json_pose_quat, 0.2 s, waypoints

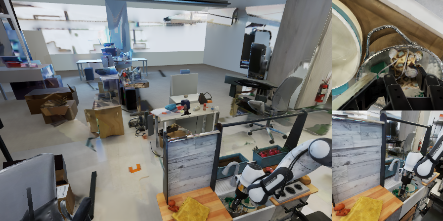R 571 49 -34, 1 18 -98, -51 85 15, 35. Camera 4 646 972, 89 -21 -41, -23 -97 0
{"arm": {"position": [0.571, 0.049, -0.034], "rotation": [0.028, -0.262, 0.961, 0.085], "gripper": 0.035}}

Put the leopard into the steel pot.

{"arm": {"position": [0.575, 0.048, -0.047], "rotation": [0.031, -0.268, 0.959, 0.081], "gripper": 0.001}}
